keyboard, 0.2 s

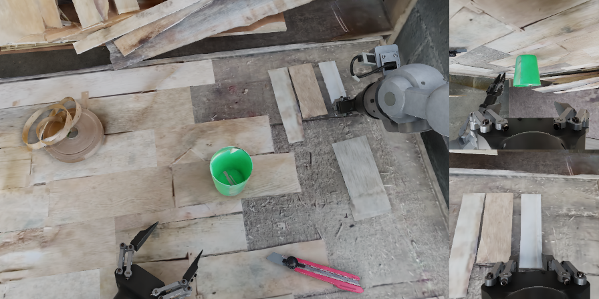R 263 849 495, -9 89 45, 98 0 21, 38. L -76 726 171, 51 26 82, -85 0 52, 89. Camera 857, 0 91 42, 100 0 0

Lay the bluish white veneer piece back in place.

R> x15
